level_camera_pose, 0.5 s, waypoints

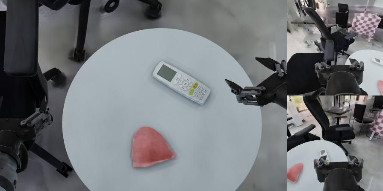R 221 903 351, -48 60 64, 81 3 58, 90. L -251 856 269, 1 57 82, 100 -2 1, 90. Camera 1051, 0 95 31, 100 0 0
R555726338452560564581503558090 L437714317501557582600498501090

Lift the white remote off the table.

R535746337435564540553500585090
